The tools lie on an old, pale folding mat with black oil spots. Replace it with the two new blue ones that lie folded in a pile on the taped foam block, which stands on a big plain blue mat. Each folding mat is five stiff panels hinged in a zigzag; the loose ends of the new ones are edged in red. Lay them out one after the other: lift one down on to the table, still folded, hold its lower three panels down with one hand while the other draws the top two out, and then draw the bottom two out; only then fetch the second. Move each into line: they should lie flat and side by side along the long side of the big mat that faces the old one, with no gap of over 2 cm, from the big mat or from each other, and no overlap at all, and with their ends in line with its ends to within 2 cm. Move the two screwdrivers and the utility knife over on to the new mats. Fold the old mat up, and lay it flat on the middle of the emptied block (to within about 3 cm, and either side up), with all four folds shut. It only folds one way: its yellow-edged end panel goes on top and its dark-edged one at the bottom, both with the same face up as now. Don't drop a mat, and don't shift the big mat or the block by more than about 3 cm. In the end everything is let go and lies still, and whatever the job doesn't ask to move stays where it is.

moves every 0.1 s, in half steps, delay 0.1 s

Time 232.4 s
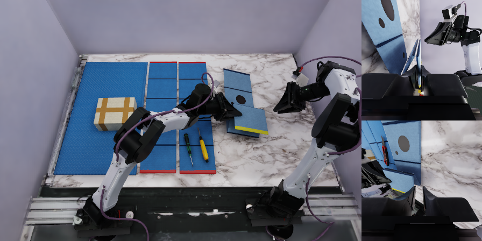C560 R600688371445580524581558496019 L560686365594526520526404500008

L487560505485496531493
L485554501485496524493
L487548498488496519493
L487542498488498515493
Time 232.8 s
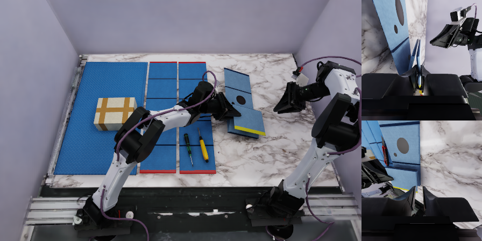C560 R600688371445580524581558496019 L560690366592535520535406503008

L489536498489498512493
L489532500491498512493
L491528499493498509493
L494520500494498506493
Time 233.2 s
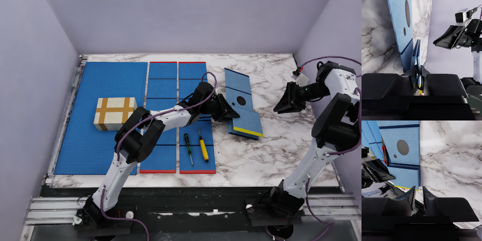C560 R600688371445580524581558496019 L559692366590538520537407505008

L496514499496500506493
L496514499
L496514499
L496514499
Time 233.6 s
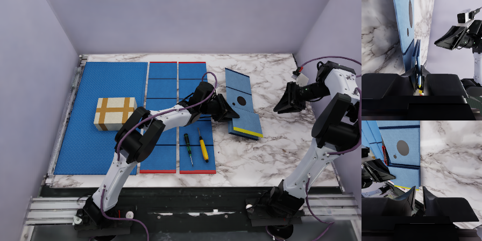C560 R600688371445580524581558496019 L559692366590539520539408506008

L496512499
L496512499
L496512499
L497512497
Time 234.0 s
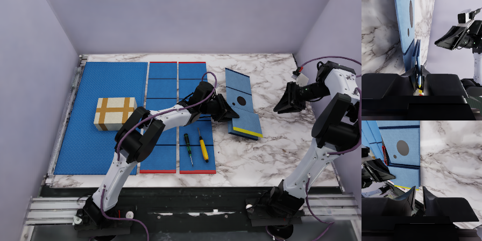C560 R600688371445580524581558496019 L559693366590539520539408507008

L497510497
L499510496
L499510496
L499510496
L499508496
L499508496
L499508496
L499508496
L499508498
L499508498
L499508498
L496482495504500486493
L494454496506500470493
L493428492510500456493
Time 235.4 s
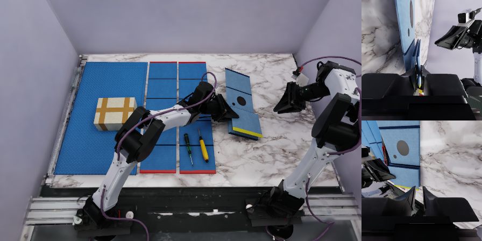C560 R600688371445580524581558496019 L559693366590538520538408506007

L495398491513502447493
L498364484514502444494
L503332478516502443493
L506332481516504450493
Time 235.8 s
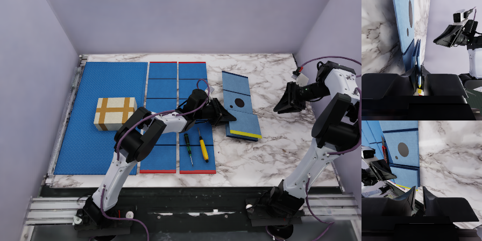C560 R600688371445580524581558496019 L556695364593529522528404507007

L509330488518504455493
L509330497521504458493
L508336497520504461493
L507344495519506464493
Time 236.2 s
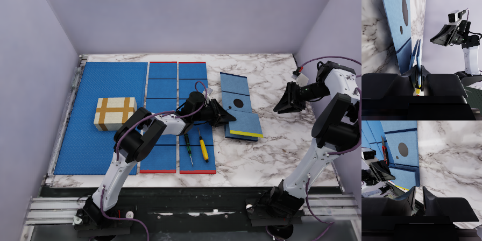C560 R600688371445580524581558496019 L556693364594524523522403508008

L506352494518506466493
L506352492518504466493
L503344478518504466493
L497352469516502467493
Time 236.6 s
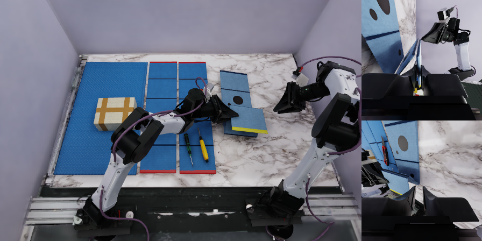C560 R600688371445580524581558496019 L557682363596515522514401505008

L496378465513502472493
L500382458510502475493
L503382454509502478493
L505388454508502482493
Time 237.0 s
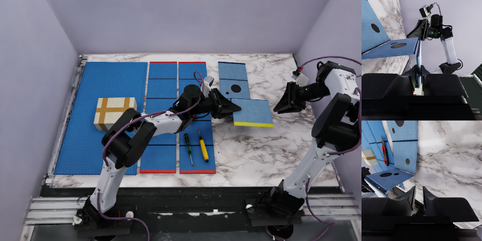C560 R600688371445580524581558496019 L555668360597506522505400502008

R501502502 L503378454509500484493
L500380458508498487493
R499502503 L499398462504498492493
R496512512500498506500 L500402464502498493493
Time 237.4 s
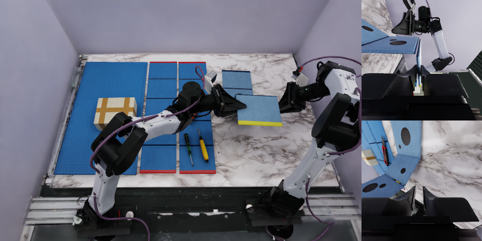C560 R600688371445580524581558496019 L555653354598499520500400498008

R492520520500498511500 L500406464
R490524527500498513500 L501412468
R485536541498496518491 L501402472501496496493
R479538554501496521491 L501392474502496495493
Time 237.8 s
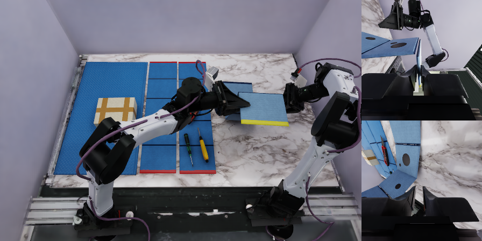C560 R600691372442579522580560494018 L554643349598500519500400499008

R473540563502494525490 L503390484504496494493
R471542557501496527500 L502390489506496492493
R478528546502496523500 L504410492506496492493
R481520541501498521494 L502422495506496492493
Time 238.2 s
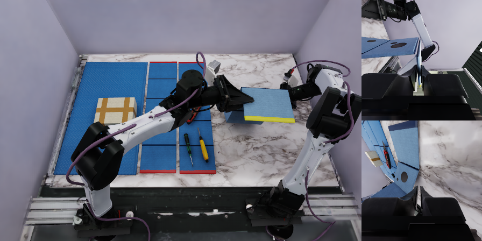C560 R597698379435573519574567495006 L554633347598501520501400500008

R483514536502498518494 L504428494506496492493
R482512534502498518500 L504426494506496492493
R483512523502498516500 L504426494507496489493
R486506514500498513500 L502424493509496488493
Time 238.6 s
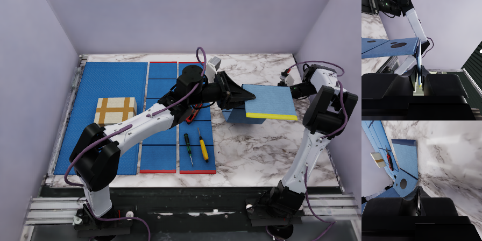C560 R596702384430569519570571496000 L554630347598503520503400501008

R488500508501498510500 L501424491509498488493
R493494509503498508500 L501422491509498488493
R493496509503498508500 L501418491509498488493
R494498508502498506500 L500418489511498488493
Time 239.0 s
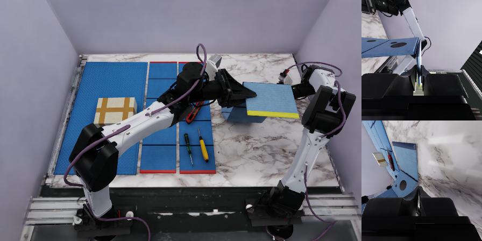C560 R595702385429568519568573495000 L554628347598504521503400502008

R494500506502498506500 L500420489511498488493
R493502505 L500428489511498488493
R494500502 L500434489511498488493
L500438489511498488493
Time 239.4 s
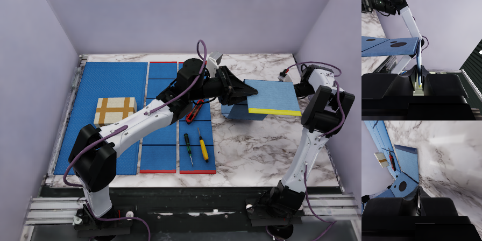C560 R594702386427566519567575496000 L554625347598504521503400502008

L500440489510498486493
L501440491510498486493
L501440491510498486493
L501442491511498488493
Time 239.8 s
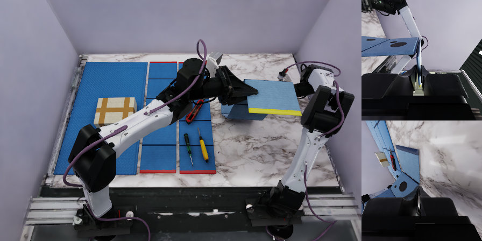C560 R594702386427565519566575497000 L554624347598503521503400502008

L499450492509498488493
L499468496506498492493
L498488501
L502504506
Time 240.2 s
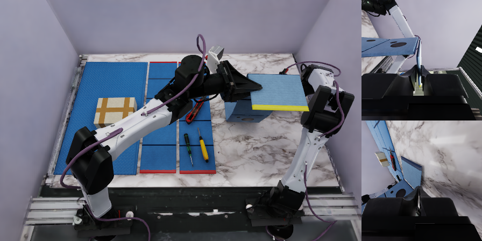C560 R594702386427565519566575497000 L554617345598497521498400498008

L502510506
L502512506
L502512506
L504514505
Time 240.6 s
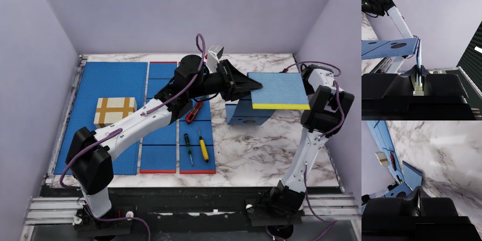C560 R594702386427565519566575497000 L554616345598496522497400497008

L502512506
L502514506
L503512503
L503512503
R487502488 L505518490496502506493
R472504476 L508524476494502508493
R458502464 L511530471493502511493
R450486467 L511536466492502513493
R461476486513502495500 L506536476492502513493
R471480497515502495500 L500528487493502511493
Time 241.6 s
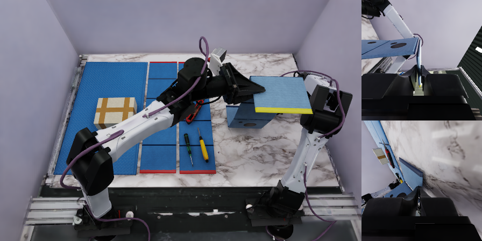C560 R587706378425565513564576492000 L556618343598498521498400499008

R487498507513504495500 L495520493496500508493
R496514508509504497500 L494518496496500508493
R500518506508504497500 L494518496498500507493
R501520508508504497500 L494518496498500507493
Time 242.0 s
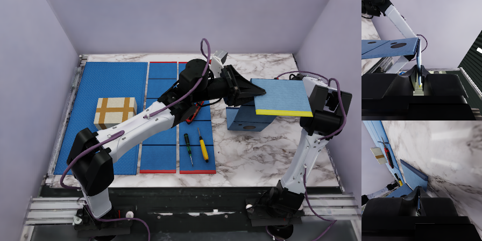C560 R584707378426565515566575495000 L556618342598499520499400500008

R500516506 L494518500498500507493
R501512504 L496516506498500507493
R503510503 L496514531498500507493
R503510503 L499514558498500507493
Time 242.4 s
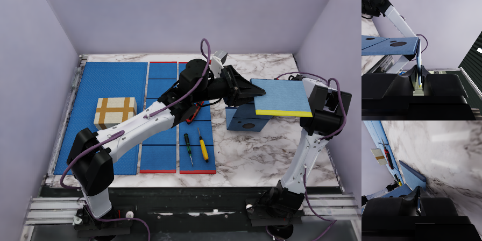C560 R584708378425565517565576496000 L556619342598500521500400500008

R503508501 L502516582498502507493
R504510501 L504520601
R504510501 L502526601
R509508501502500493500 L503530592498504505493
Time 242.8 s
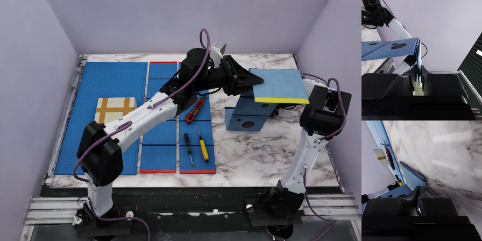C560 R583708378424563518563577495000 L557619354597500523500400500008

R509508501502498493500 L505536585498506505493
R509508501502498493500 L506542583498506505493
R509508501502498493500 L507548580498506505493
R509508501502498493500 L507550572498506505493
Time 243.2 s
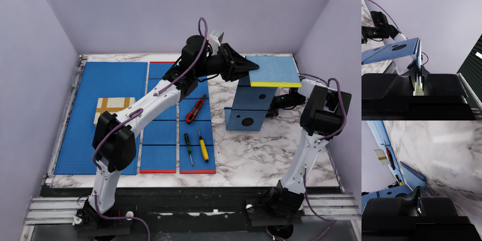C560 R583708378424563518563578495000 L557622369597500524500400499008

R509508501502498493500 L506544553496508506493
R507508502502498493500 L503546539496508506493
R507506502502498493500 L501546527496506506493
R507506502 L499548522496506506493
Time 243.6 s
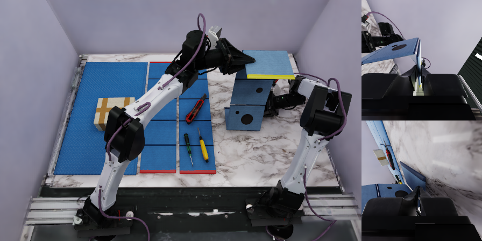C560 R583708378425563518564577495000 L558626378597500523500400499008

R506506500 L501542515496506506493
R504506501 L501542510498506505493
R504506501 L499540509498506505493
R504506501 L498540507499504503493
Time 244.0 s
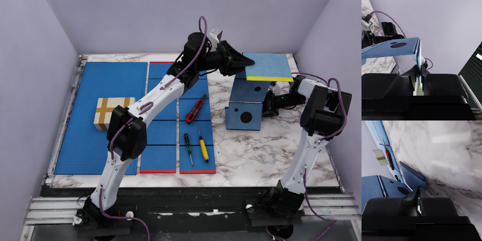C560 R584708378425564518564576496000 L559629379597501522501400500008

R504506501 L496544508
R504506501 L496550508
R503506501 L498552507498504505493
R503506501 L498546505498504505493
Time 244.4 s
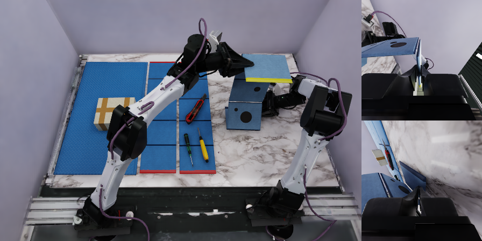C560 R584708378426564518565576496000 L559631380598501522501400500008

R503506501 L498538505498504505493
R503506501 L498538505498504505493
R503506501 L498536505498504505493
R503506501 L498536505498504505493
